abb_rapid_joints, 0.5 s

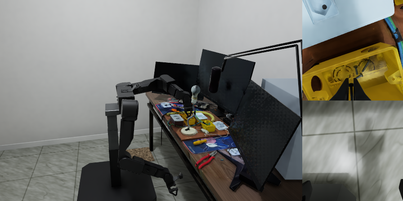R joints 7 11 -3 -72 -10 7 44, 421 -299 -398, 38 1 -92, 0 -100 -1, 99. L joints 97 -7 -97 85 109 61 -66, 607 -36 74, 17 -6 -98, -27 -96 1, 5. Torso joints 180. Base. Camera 0 -1617 815, 17 92 -34, 98 -18 0
T_ROB_R: MoveAbsJ [7.2,11.3,-3.4,-72.3,-10.1,6.9,43.6], vmax, fine, tool0;
T_ROB_R: g_MoveTo 98.9;
T_ROB_L: MoveAbsJ [96.6,-6.6,-97.4,85.2,109.1,61.2,-66.4], vmax, fine, tool0;
T_ROB_L: g_MoveTo 5.2;
Set_torso [180.0];
Set_base [0.0,0.0,0.0];

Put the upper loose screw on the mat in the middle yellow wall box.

T_ROB_L: MoveAbsJ [95.0,-6.6,-97.6,85.2,108.8,61.2,-65.2], vmax, fine, tool0;
T_ROB_L: g_MoveTo 0.0;
Set_base [0.0,0.2,0.0];
